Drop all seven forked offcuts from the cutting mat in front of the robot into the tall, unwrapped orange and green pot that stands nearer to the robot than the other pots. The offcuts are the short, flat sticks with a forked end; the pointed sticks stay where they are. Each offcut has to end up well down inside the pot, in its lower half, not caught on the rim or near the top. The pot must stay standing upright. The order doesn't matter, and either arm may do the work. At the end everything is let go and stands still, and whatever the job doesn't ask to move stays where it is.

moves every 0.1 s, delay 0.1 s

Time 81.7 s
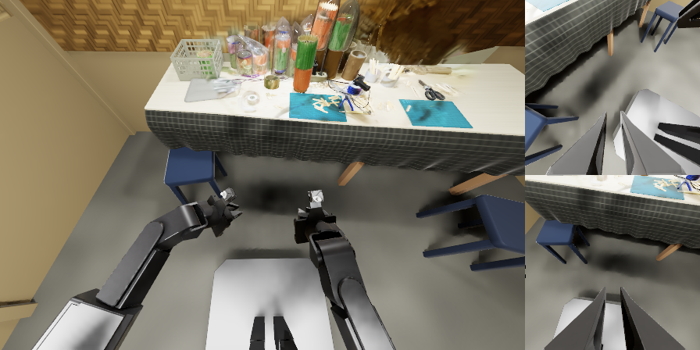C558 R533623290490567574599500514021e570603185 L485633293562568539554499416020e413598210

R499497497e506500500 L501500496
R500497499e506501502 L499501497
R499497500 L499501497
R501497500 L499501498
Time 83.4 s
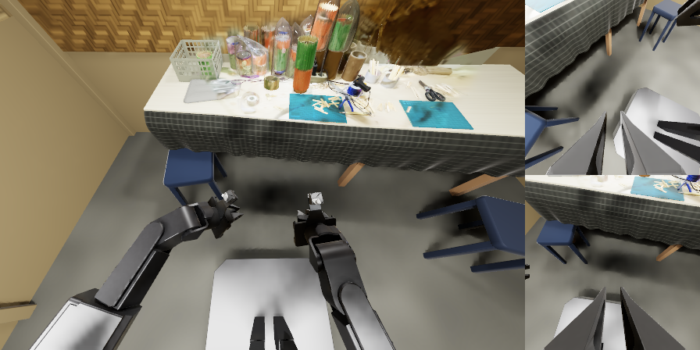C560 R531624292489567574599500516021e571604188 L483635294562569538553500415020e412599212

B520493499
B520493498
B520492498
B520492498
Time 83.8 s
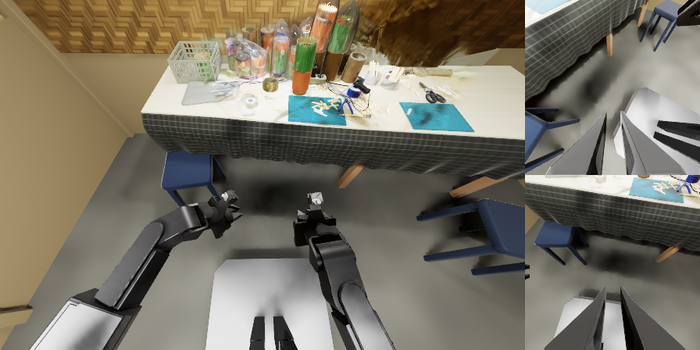C559 R534620293490567574599500514021e573600189 L487631297562569537552500414020e414595215

B520492498
B520492499
B520493499
B519493498
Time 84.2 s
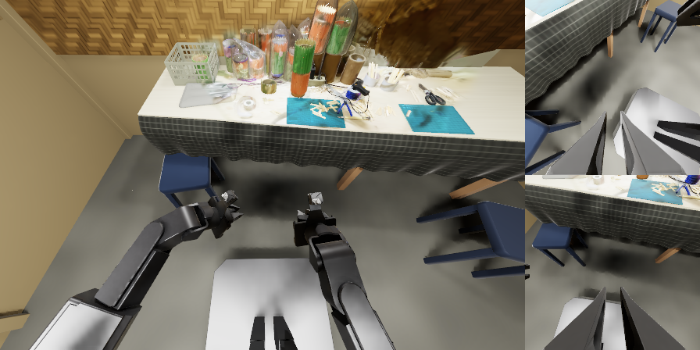C559 R529622290489567574599500514021e568601185 L482632293562569538552500414020e410596212

B519493498
B519493498
B520492498
B520492498
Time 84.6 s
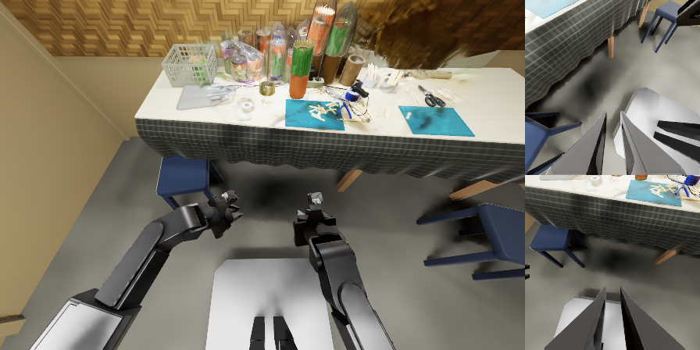C559 R529618291490567574599500514021e568598187 L482629295562569537552500414020e409593213

B520492498
B520492498
B520493499
B520493499
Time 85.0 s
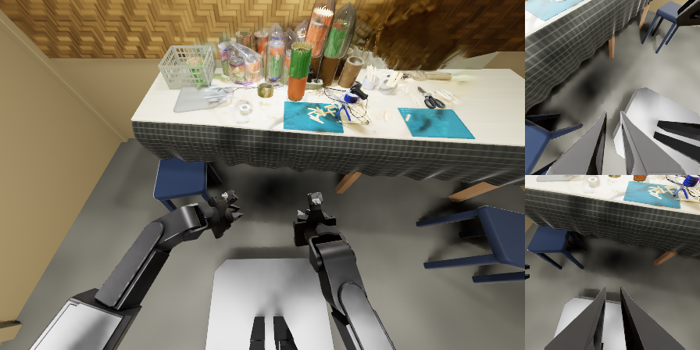C559 R530621290489567574599500515021e570601186 L483631294562569538552500415020e411595212

B520493498
B520493498
B520492498
B519492498
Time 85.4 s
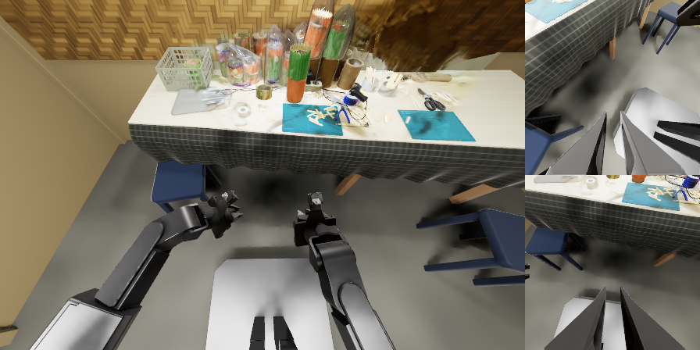C559 R527623291489567574599500515021e567603187 L480634294562569538552500415020e408598212

B519492498
B519492498
B520493499
B520493499
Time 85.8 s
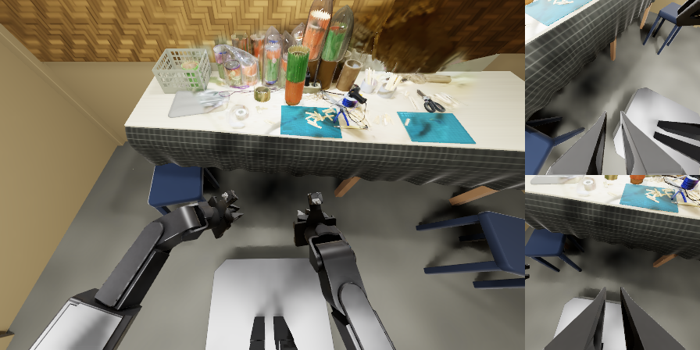C559 R531620291489567574599500515021e571600187 L484631294562569538552500415020e412595212

B520493498
B520493498
B520492498
B520492498
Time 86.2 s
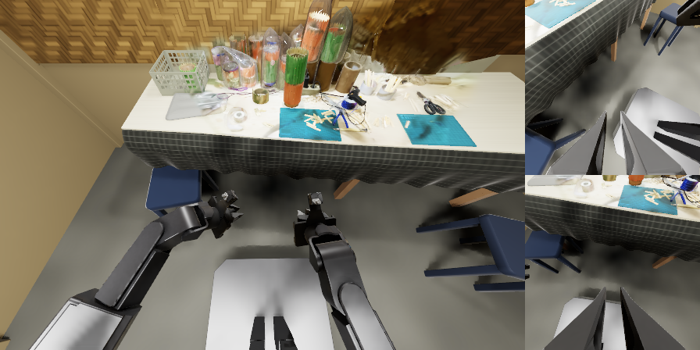C559 R529621290490567574599500514021e567601186 L482632294562569537552500414020e409595212

B520492498
B520492498
B520493499
B520493499
